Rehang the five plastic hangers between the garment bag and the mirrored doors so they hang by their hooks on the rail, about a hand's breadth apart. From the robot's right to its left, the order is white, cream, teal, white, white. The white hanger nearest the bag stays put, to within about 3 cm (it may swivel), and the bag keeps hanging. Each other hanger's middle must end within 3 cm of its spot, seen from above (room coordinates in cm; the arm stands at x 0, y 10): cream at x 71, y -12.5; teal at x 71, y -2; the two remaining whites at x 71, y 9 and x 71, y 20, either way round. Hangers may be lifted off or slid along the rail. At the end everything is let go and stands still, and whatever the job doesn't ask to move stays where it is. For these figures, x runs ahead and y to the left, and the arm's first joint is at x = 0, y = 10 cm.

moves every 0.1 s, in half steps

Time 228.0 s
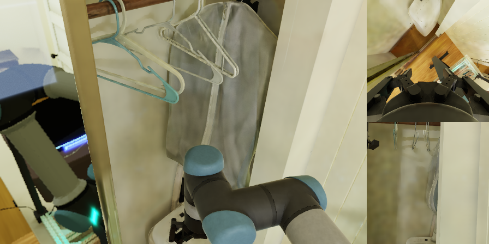C535 R513665356501600500600499496085

R492494520505502507460
R485488540510504512460
R474472579524506524460
R468460603531508531465
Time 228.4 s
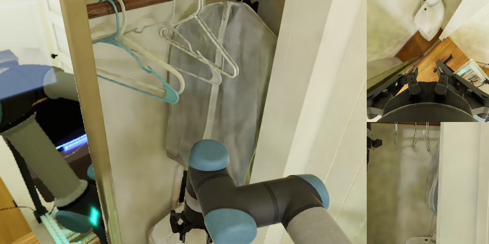C535 R510662365492599509599509494048

R471440627540506539480
R475432631543506539491
R486416631548502536500
R493410626548502533500
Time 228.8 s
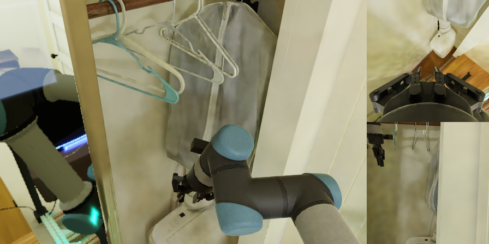C535 R506648388470588537594533498033

R512398611552498529500
R526388602554496527500
R541376583559494521500
R546372571562494518500
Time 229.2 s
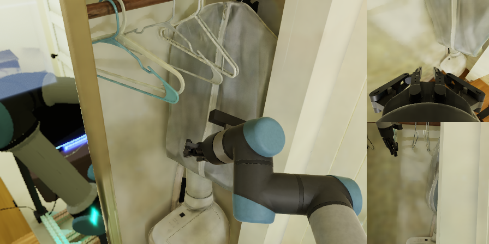C535 R511627406456564563588546515033

R549366556566492511500
R550362549567490507500
R546364536568486500500
R540368528569486495500
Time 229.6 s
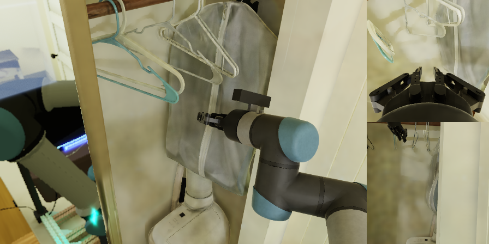C535 R519601414449531580584537539033

R530384514569484487500
R526394504568486481500
R519422491557488476500
R516440485548490476500
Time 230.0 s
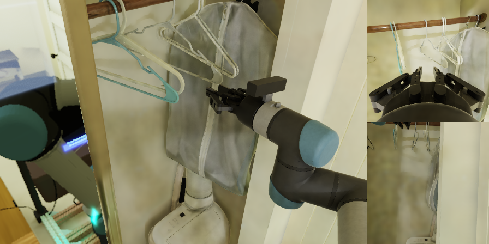C535 R523583414444504583583508556033

R508472488526494486500
R506490497511496494500
hold
hold
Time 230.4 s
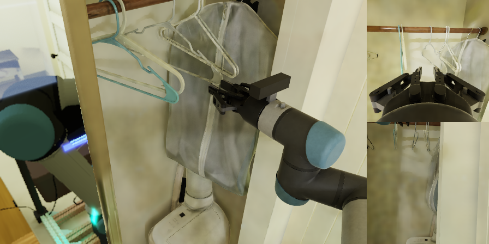C535 R524581413442500581581499558033

hold
hold
R512504516499496501500
R526506531499494501500
R547510559500486500500
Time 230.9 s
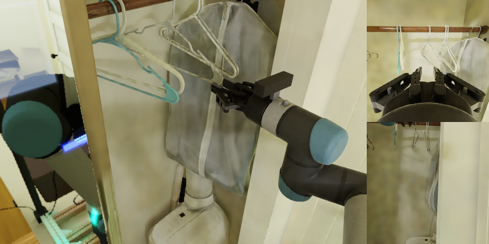C535 R527581417440500580580500560033

R557512571500482500500
R556512567500484500500
R542510549499488501500
R521504525
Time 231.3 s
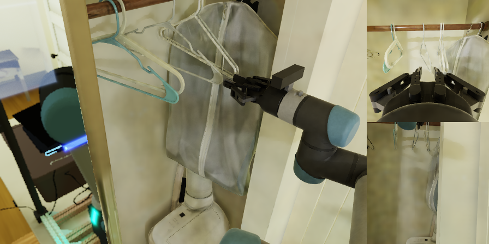C535 R535583427433500574574500567033

R509502511
hold
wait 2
R491500513
R481500526500498500500
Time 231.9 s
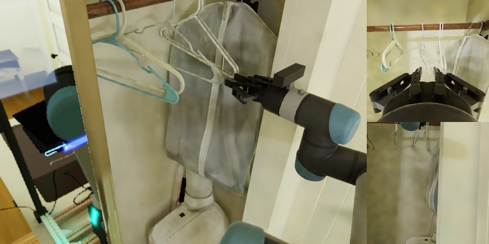C535 R535583429432500573573500568033

R473500535
R473500532
R472500531
R472500531
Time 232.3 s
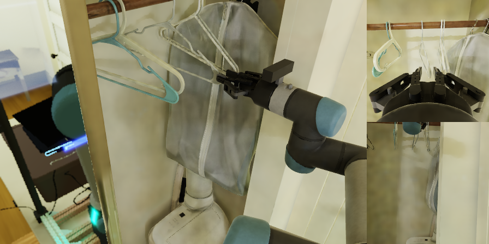C535 R531583434432500573573500568033

R467500527
R466500523
R465498506
R466498493
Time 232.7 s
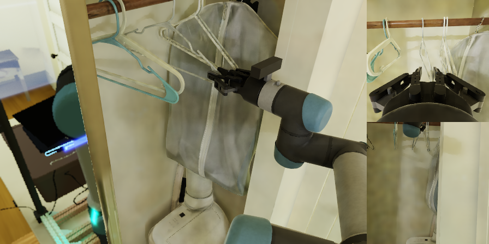C535 R524583438432500573573500568033

R465498482
R467498480
R478498485
R490500493
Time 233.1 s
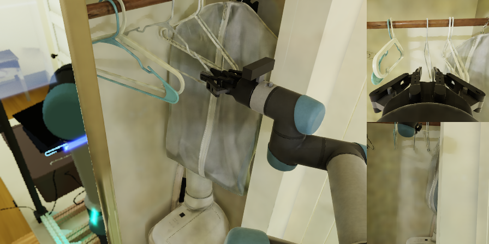C535 R520582435432500573573500568033

hold
hold
hold
hold
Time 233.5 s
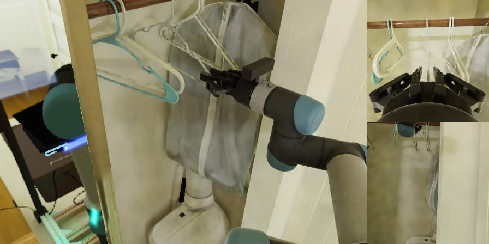C535 R519582435432500573573500568033

hold
hold
hold
hold
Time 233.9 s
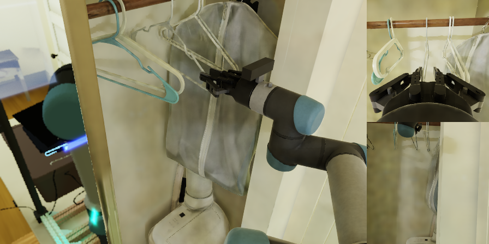C535 R519582435432500573573500568033

hold
hold
hold
hold
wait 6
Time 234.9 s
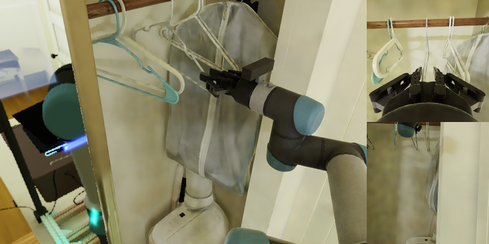C535 R519582435432500573573500568033

R500500500500500500467
R500498500500500500467
R500500500500500500469
R500500500500500500484
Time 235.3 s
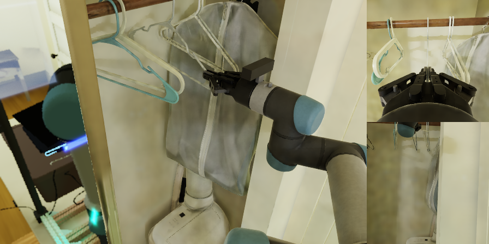C535 R519582435432500573573500568007

R500496500501500499493
R500490500501500499493
R500486500500500500493
R499482499
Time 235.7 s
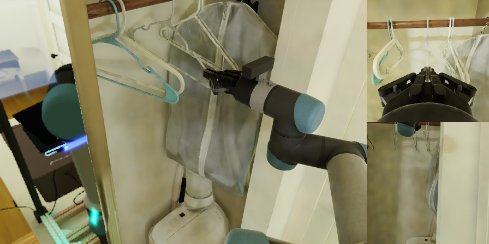C535 R519581435432500573573500568007

R499486499
R500490500
R500496500
hold
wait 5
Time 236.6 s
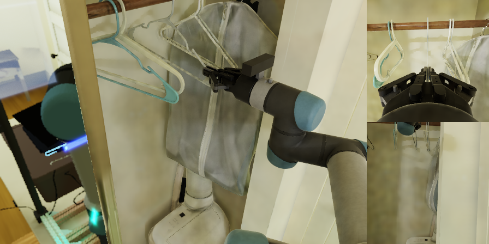C535 R519580435432500573573500568007

R501478496
R502458491
R514448472
R525456458
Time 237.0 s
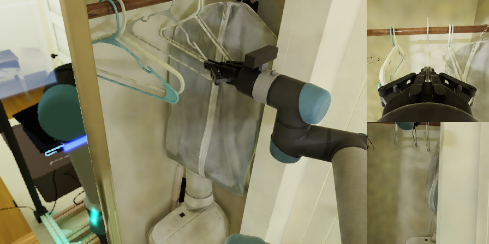C535 R520573432431500573573500569007

R538482437
R545504430
R536544443
R522568464
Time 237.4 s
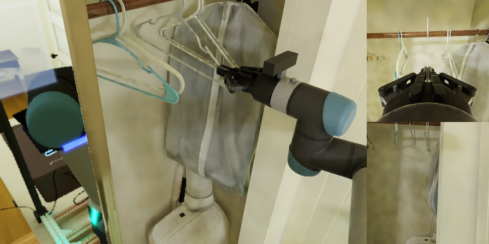C535 R527575422432500573573500568007

R504610484
R498632490497500497493
R489636501488500489493
R483626506481500482493
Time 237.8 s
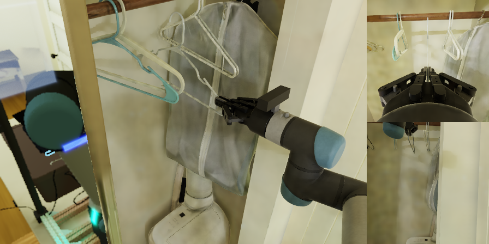C535 R527597420432505573573500568007

R473626508473500473493
R469638507469500469493
R453630492469498469493
R442616477472498474493
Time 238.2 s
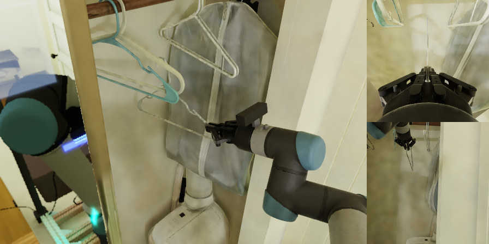C535 R520620421435531569573500569007

R417582449481496482493
R403562431487496488493
R388530412494494495493
R387516405497494497493
